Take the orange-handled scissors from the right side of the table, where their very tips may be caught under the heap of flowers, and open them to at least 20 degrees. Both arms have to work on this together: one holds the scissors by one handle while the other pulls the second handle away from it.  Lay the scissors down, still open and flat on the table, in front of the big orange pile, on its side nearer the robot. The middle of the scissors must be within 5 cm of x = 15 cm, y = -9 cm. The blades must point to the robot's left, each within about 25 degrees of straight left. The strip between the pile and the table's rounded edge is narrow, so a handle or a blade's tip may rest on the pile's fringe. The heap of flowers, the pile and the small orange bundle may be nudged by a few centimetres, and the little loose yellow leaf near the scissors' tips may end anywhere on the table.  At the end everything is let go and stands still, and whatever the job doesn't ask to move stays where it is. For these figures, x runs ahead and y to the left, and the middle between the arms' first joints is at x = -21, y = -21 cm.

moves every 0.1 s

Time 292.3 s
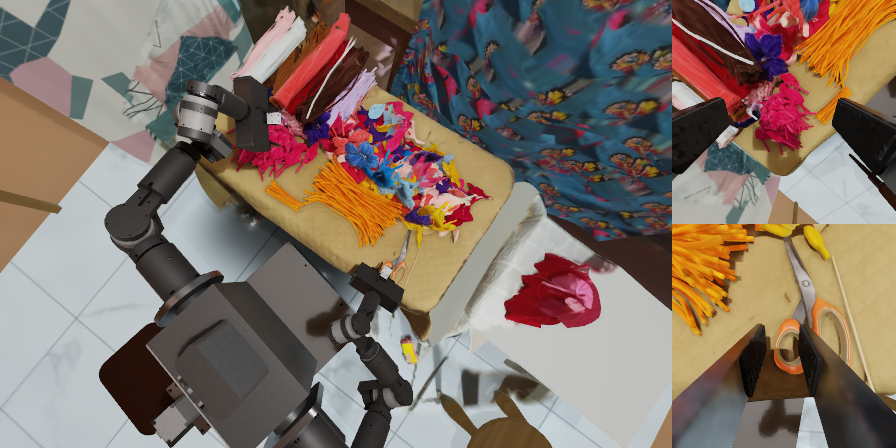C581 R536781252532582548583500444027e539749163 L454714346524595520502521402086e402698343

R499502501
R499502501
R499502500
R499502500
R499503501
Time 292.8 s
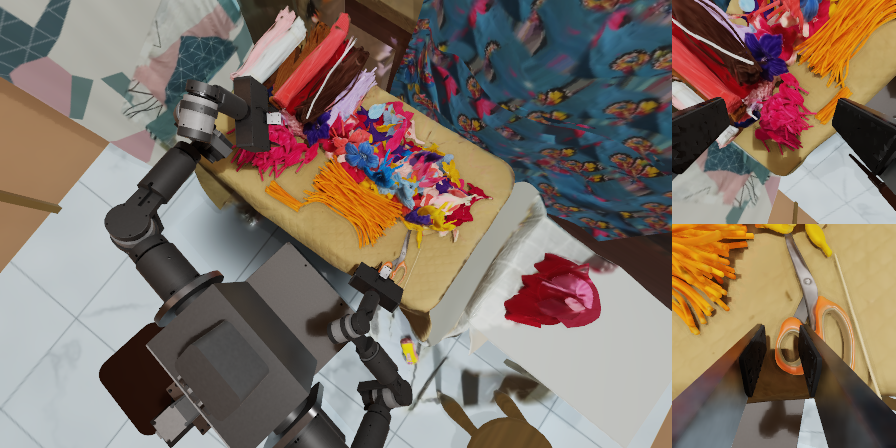C581 R536782253532582548583500444027e539749163 L454714346524595520502521402086e402698343

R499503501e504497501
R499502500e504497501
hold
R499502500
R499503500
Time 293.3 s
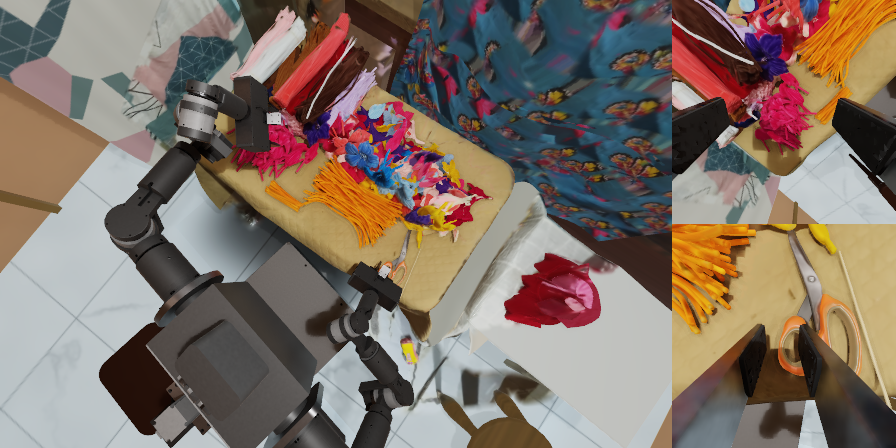C581 R535783253532582548583500444027e540749163 L454714346524595520502521402086e402698343

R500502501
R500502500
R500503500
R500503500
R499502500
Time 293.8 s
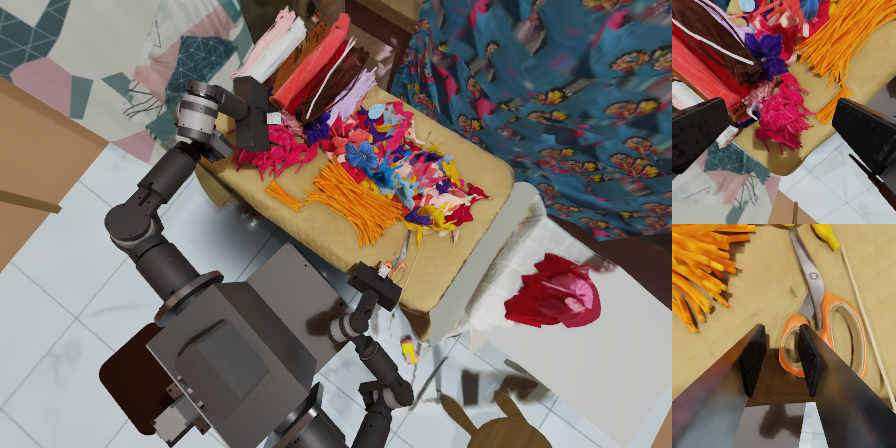C581 R535784253532582548583500444027e540749163 L454714346524595520502521402086e402698343

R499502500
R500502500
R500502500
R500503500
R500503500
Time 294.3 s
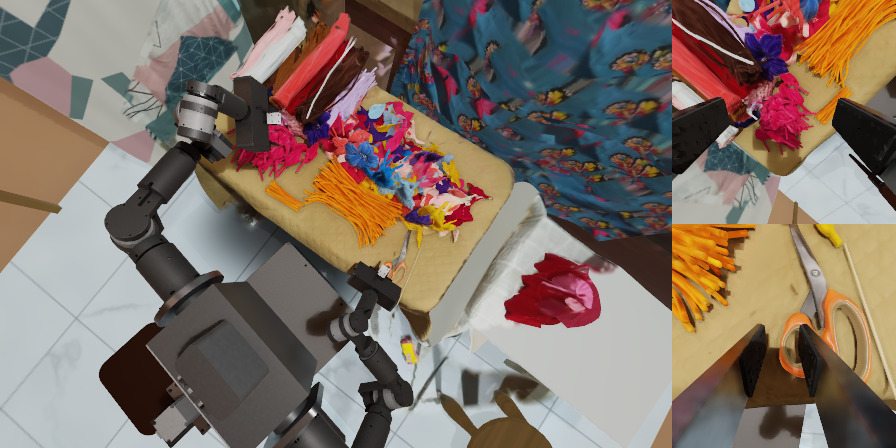C581 R535785253532582548583500444027e539750162 L454714346524595520502521402086e402698343

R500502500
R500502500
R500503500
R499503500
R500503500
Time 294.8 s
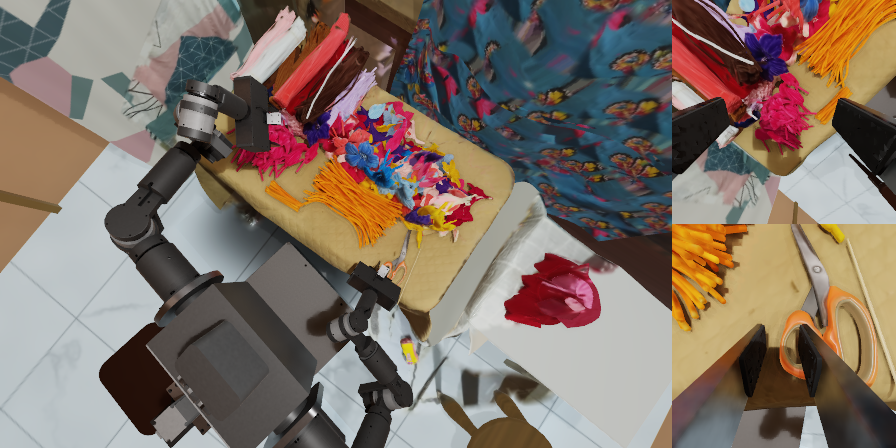C581 R535786253532582548583500444027e539750162 L454714346524595520502521402086e402698343

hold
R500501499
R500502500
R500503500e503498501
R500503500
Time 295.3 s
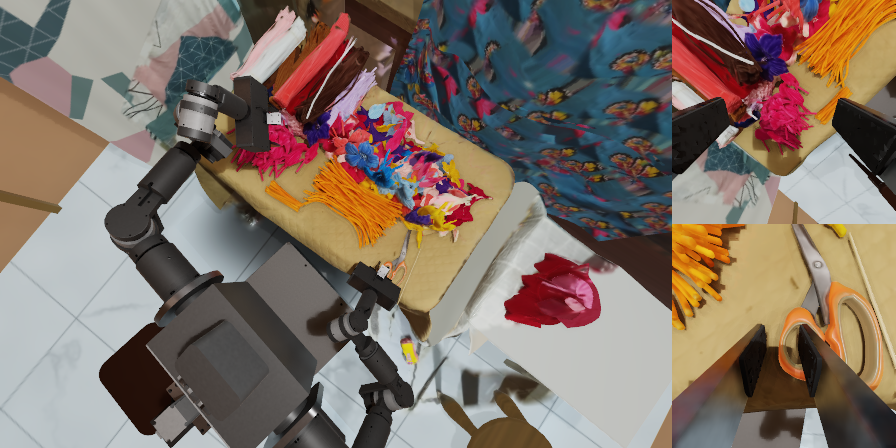C581 R535787253532582548583500444027e540750162 L454714346524595520502521402086e402698343

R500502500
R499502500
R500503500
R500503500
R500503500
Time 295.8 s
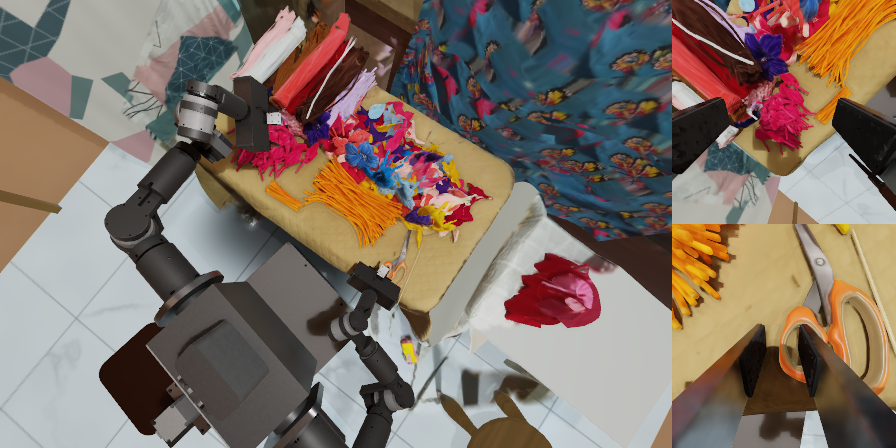C581 R535788254532582548583500444027e540750161 L454714346524595520502521402086e402698343

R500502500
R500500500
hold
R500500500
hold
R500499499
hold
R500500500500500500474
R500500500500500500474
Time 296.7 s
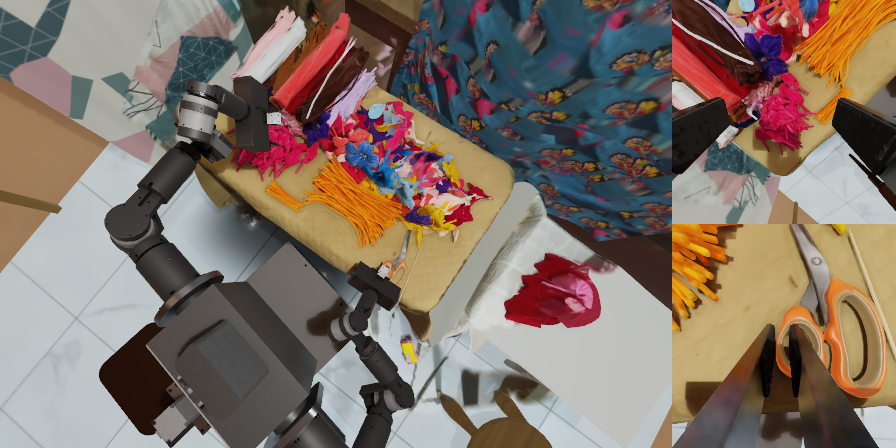C581 R535788253532582548582501443011e540750161 L454714346524595520502521402086e403698343

R499500500500499500491
R499501500500500500491
R500501500500500500491
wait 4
R500495500497500501491 L504500495499502500460
R500489500494500502491 L507500490499504500460
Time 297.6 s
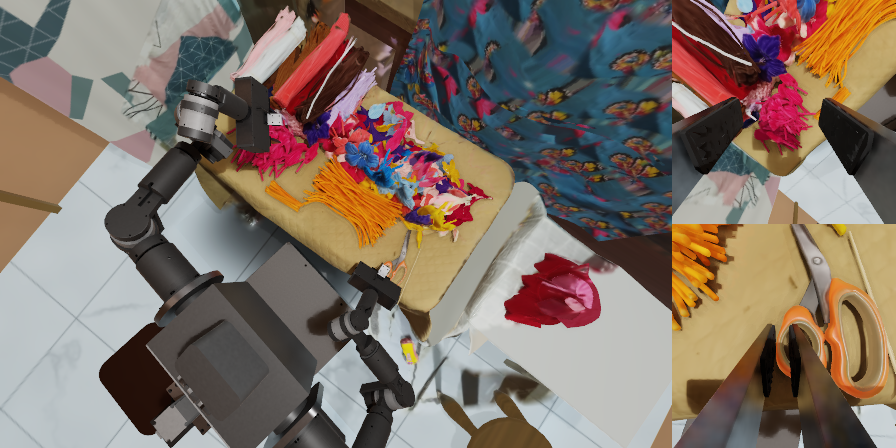C581 R535787253531583545583499444010e540749163 L454715345525595519501520402057e403698343

R500487500493500502491 L508500488499505499462e494492503
R499491501495500501491 L505500492499503499475e489491505
R499493500496500502491 L504500493499503500492
R500492500496500502491 L508501490499504500500
R500491500495501502491 L509501489499505499500
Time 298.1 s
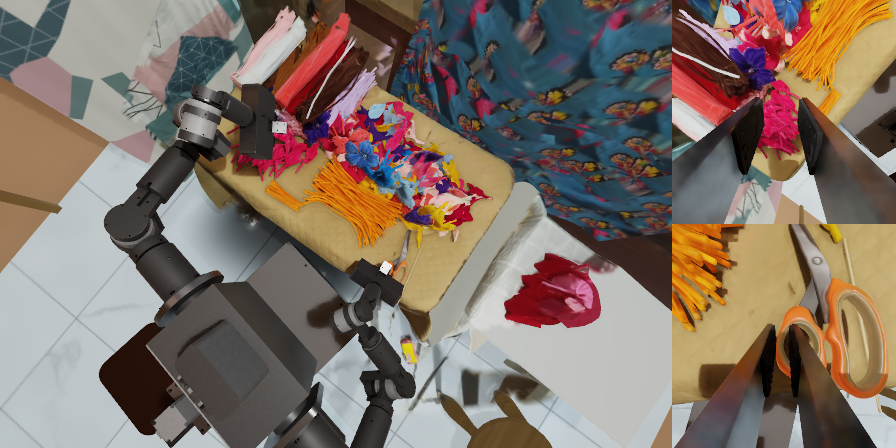C581 R535782253528588537583496445010e540744171 L458715340527595516493518402026e402696343

R500491500495501502491e507484515 L508501489499505499500e499496501
R500490500495500501491e509483514 L508501489498504500500e499496501
R502490500495500501491 L507501489499504500500
R500493499496501502491 L508502489499505499500
R499494498497500501491 L508502489498505499500
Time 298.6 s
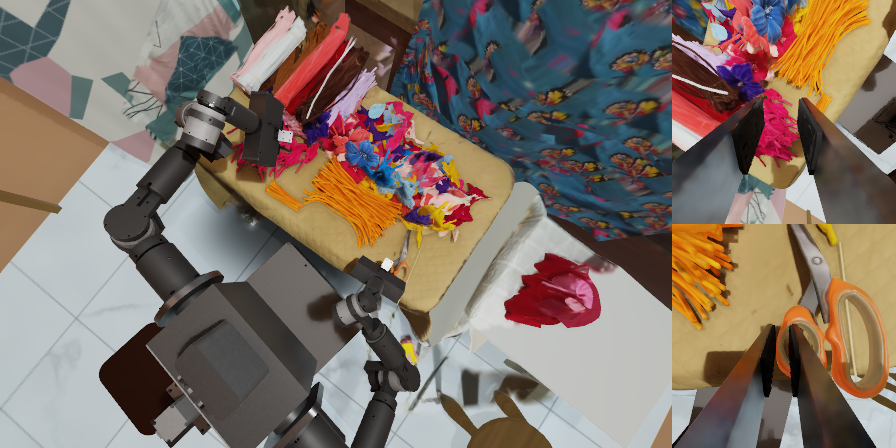C581 R535778253526592529583494445010e542737177 L463715333529595511485516402026e404695343

R499495497497500501491 L508502488498504499500
R499495497497501501492 L508502488499504500500
R499495497497501501491e505489506 L508502489499505500500
R499495497497500501492e506489506 L508502489499505499500
R500495497 L508503489499505499500
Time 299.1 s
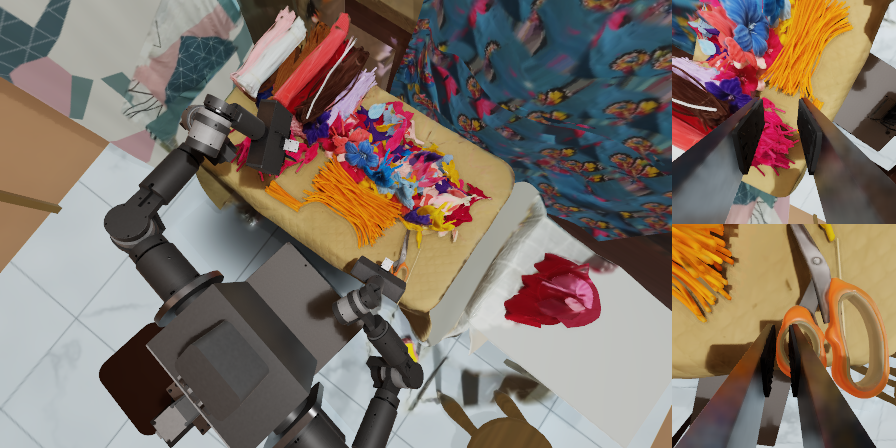C581 R534775251524594524584492446010e543734180 L467716327531595506477514404026e407697341

R499497495 L508504489498505500500
R499498494 L508504489498504500500
R499498494 L508503489499504499500
R499498494 L508503489499505499500
R498498494499501500492 L507503489499505500500
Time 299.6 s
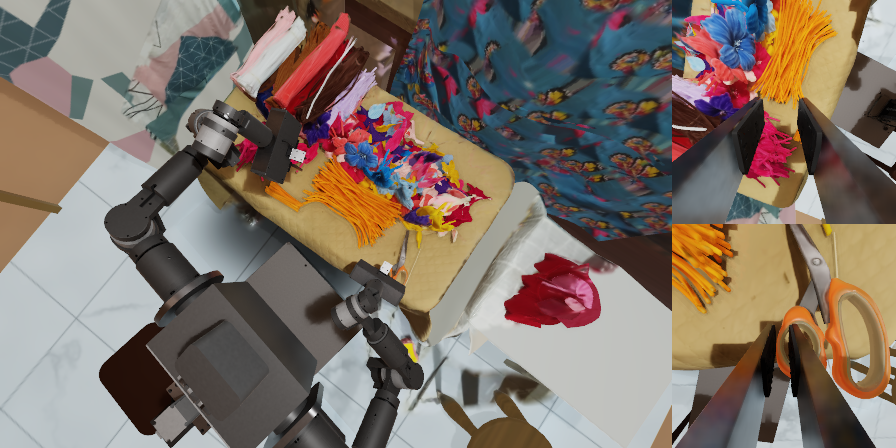C581 R533774248524594523584492446010e544734179 L471718321532595501468512406026e411698340

R498494494501501500492 L507504490499504500500
R498489494503501500492 L508504490499504499500e510509494
R498488494504500499492e507498497 L508504490498504499500e511510493
R499488494504500498492e507498497 L507504489498505500500
R499488493503501499492 L507504490499505500500
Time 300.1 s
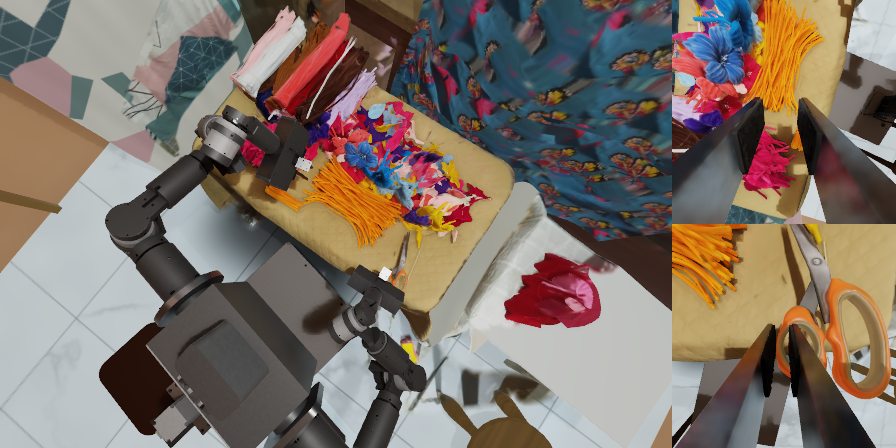C581 R532768245525593528584494446010e545734178 L475720316533594495460509409026e415702337

R499488494504501499492 L507504490499504499500
R500492496503500499492 L505503493
R498495498503499499492 L505504493499503500500
R496495500504499499492 L507505490499505500500e509509493
R496494501504498499492 L508506489499505499500e510510491
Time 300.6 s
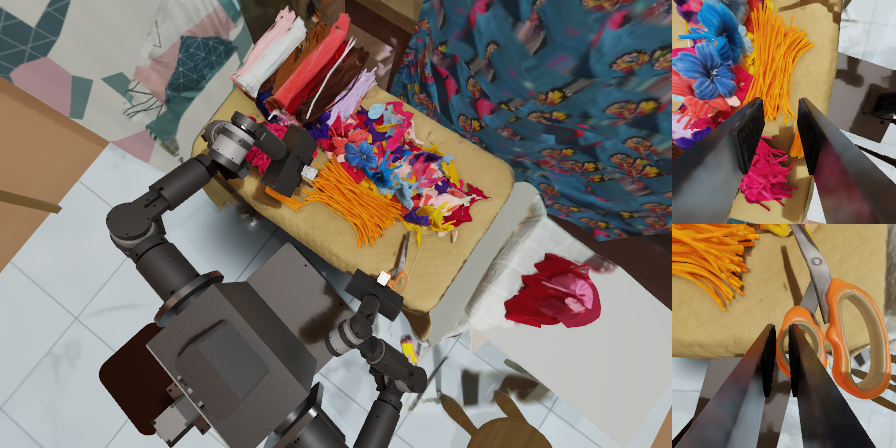C581 R530764244527590535585496447010e546735177 L479723311533594491453508412026e418704335

R496494500505498499492 L507506490498504499500
R496494500505498499492 L507505490498504500500
R496495501504498499492 L507505490499505500500
R495496503504497500492 L507506490499505499500
R494497504504496500492 L507507490499504499500e508510492
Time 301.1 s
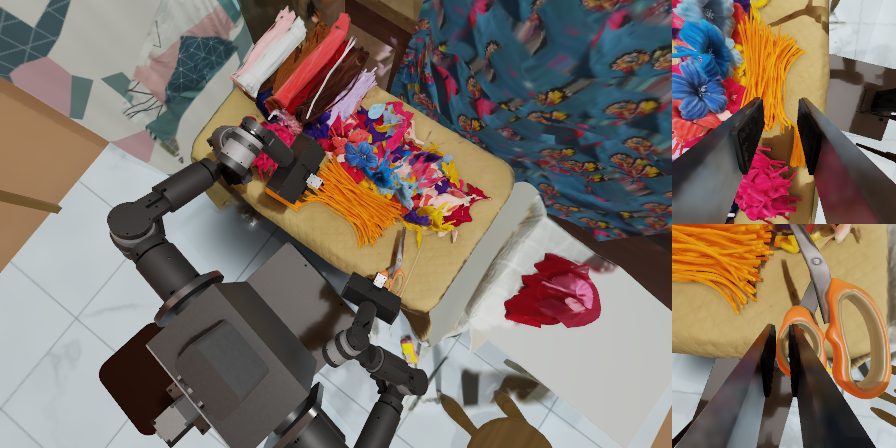C581 R527761245525586544588499452010e546736175 L483726305533593486446507416026e421708332

R494498505503496500492 L507507490499504500500e509510490
R494498505503496500492e496505498 L508506489498505500500
R494497505503496499492e495506497 L507506490498505499500
R493498505503496500492 L507507491499504499500
R492499506503495501492 L507507490499504500500
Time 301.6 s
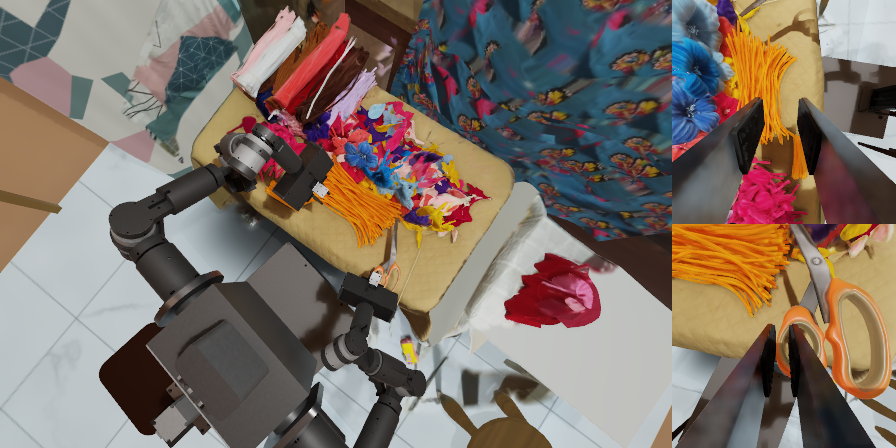C581 R524760248522583551592501460010e546738174 L486729300533593481439505421026e424712329

R491499507502494500492 L506507490498505500500
R491499506501495500492 L507508491498505499500
R491499506501495501492 L507508491499504499500
R491499506502494501492 L506508490499504500500e506508491
R491499506502494500492 L507508490499505500500e506508491
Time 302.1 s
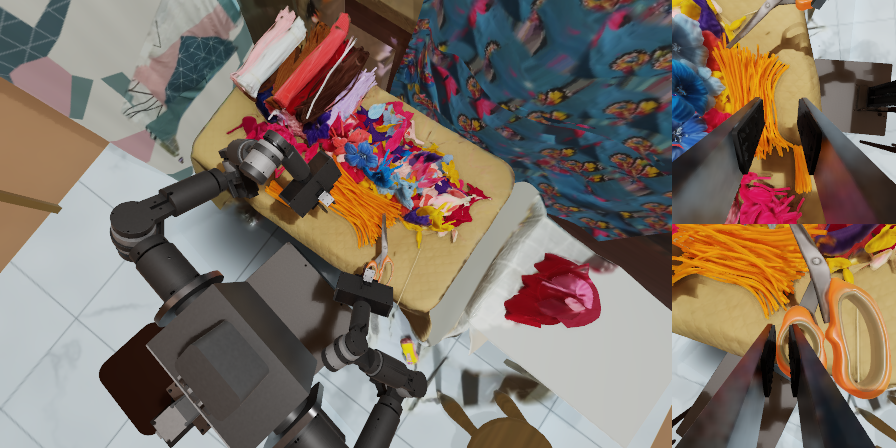C581 R519759251515582556596502471010e546738173 L490734295531592475432504427026e425715326

R490500506501495500492 L507508491498505499500
R489500505500495501492e495503501 L506508491498504499500
R489500504500494501492 L506509491499504500500
R488501504500494501492 L506509491499505500500
R489501505500494501492 L506509491499504499500
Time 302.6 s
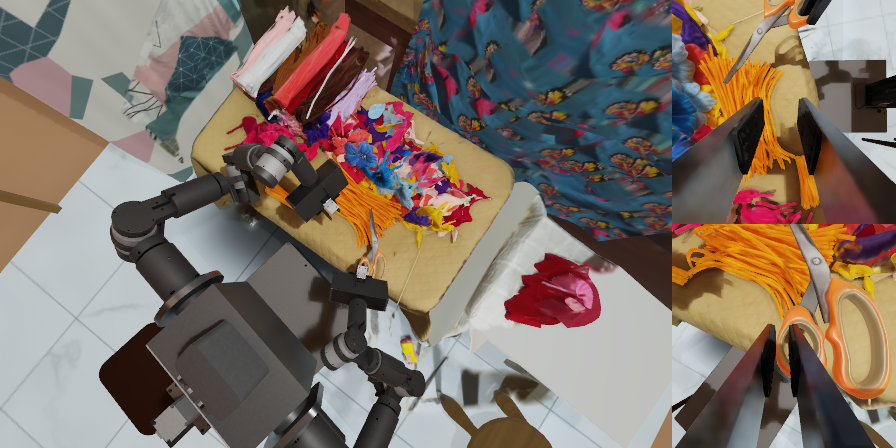C581 R513760254508582557598503482010e545738173 L493738290530591470426502433026e427718323

R489500505501494501492 L505509492499504499500
R489501504501495500492 L505509492498505500500
R489502503500495500492 L505509492498504500500
R488502504500494501492 L505510492499504499500
R487501504500494501492 L505510492499505499500
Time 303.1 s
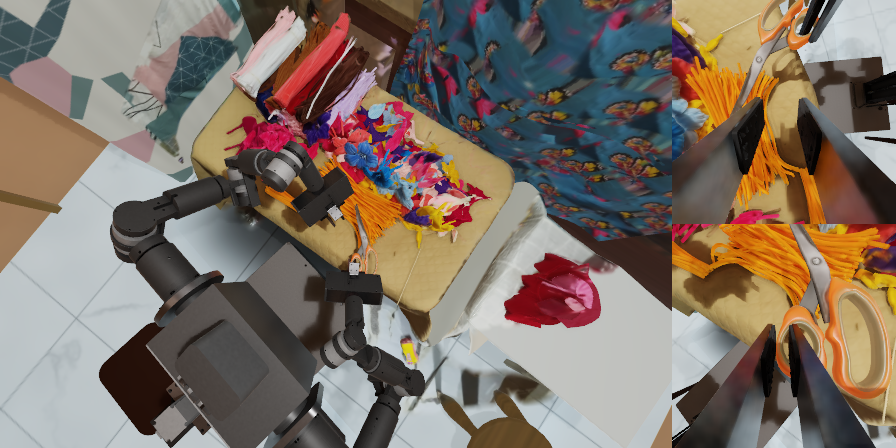C581 R507760256500581558600504494010e545738174 L496743286528590466421502439026e427721321

R488502504500494501492 L505510492498505500500
R488502504501494501492 L505510492498504500500
R489504504500495500492 L505510492499504500500
R490505505500495500492 L505511493499505499500
R490505505500494501492 L504511493499505499500e497502502
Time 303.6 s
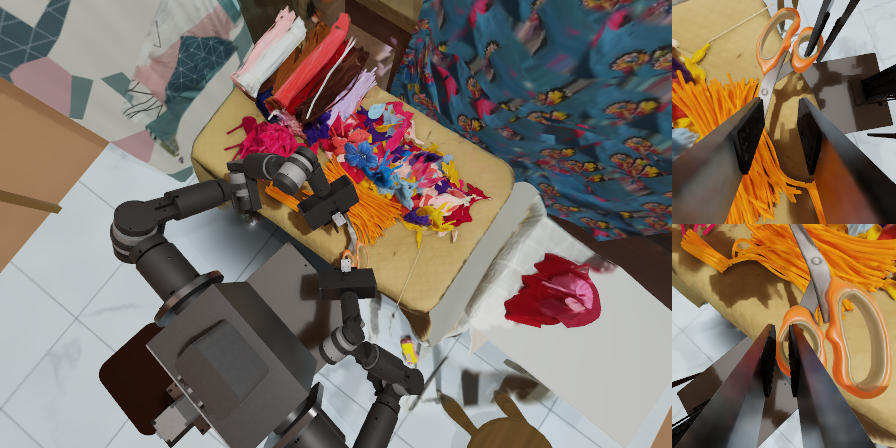C581 R500762259493581559600504506010e544738174 L499749281526588461415501447026e428723319

R490506505500494501492 L504511493499504500500e498501502
R489506505500494501492 L504512493498504500500
R489506505500495501492 L504511493498504499500
R490507504501495501492 L503510494499504499500
R492507504501495500492 L502510495499504500500
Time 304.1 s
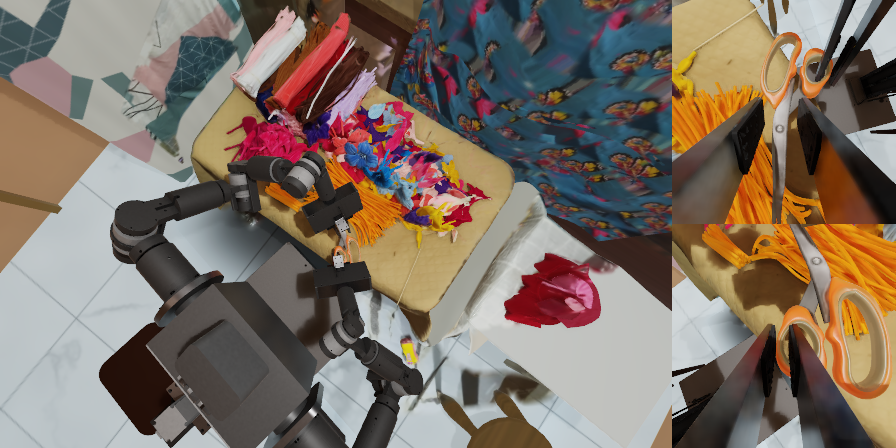C581 R494765262485580558598505518010e544739174 L501755278523587457411501454026e427725319

R492507504500496500492 L502509496499504500500
R493506503500496501492 L502508496499503500500
R494505503500496501492 L502508496499502500500
R494505503e504495502 L502507497499502499500e498498504
R495505503500498500492e505494503 L501506497499503499500e498497505
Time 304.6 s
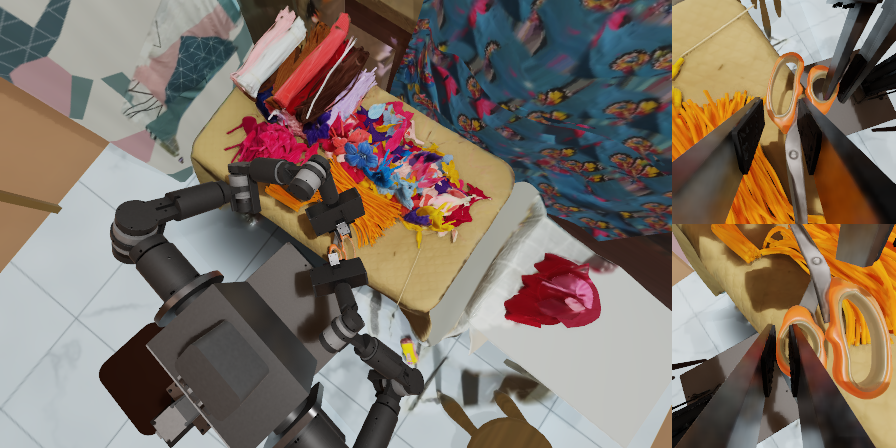C581 R490769263481580557597506525010e544738174 L502759275521586454409500459026e427725318

R496504502500497500492 L500506498
R496504502500498500492 L501505498500502500500
R496503502500498500492 L501504498
R497503501 L501503498499501500500
R498503501500499501492 L501503498
